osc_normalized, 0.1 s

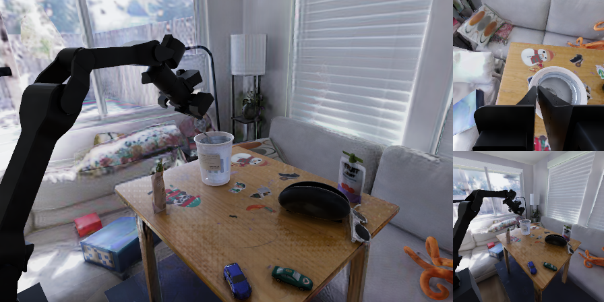R 549 172 197, 66 2 -75, 4 -100 1, 1. Camera 52 -456 404, 64 67 -37, 71 -70 -3

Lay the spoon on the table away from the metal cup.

[-0.037, 0.006, 0.112, 0.013, -0.052, 0.008, 1.00]
